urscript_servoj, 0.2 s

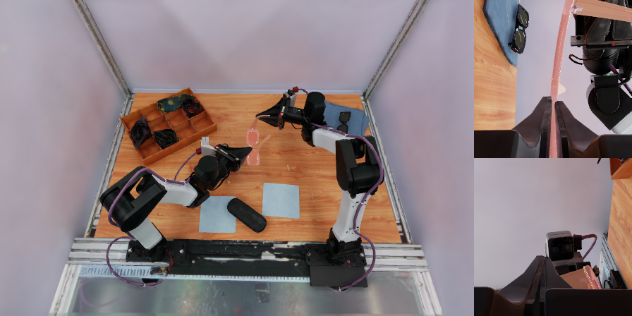R joints 12 114 70 39 -60 86, 431 -48 224, 31 95 -4, -3 -4 -100, 0. L joints -44 93 29 61 -12 -85, 318 -4 178, 85 -53 -7, 1 -11 99, 5. Camera -166 12 957, 50 2 -87, 2 -100 -1
servoj([0.2055, 1.9936, 1.2252, 0.6772, -1.0523, 1.5043]) # right
rq_move(255) # right
servoj([-0.7719, 1.6281, 0.5073, 1.0593, -0.2106, -1.4900]) # left
rq_move(241) # left

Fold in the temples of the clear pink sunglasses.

servoj([0.2736, 1.9329, 1.2007, 0.6627, -0.9445, 1.5148]) # right
rq_move(255) # left
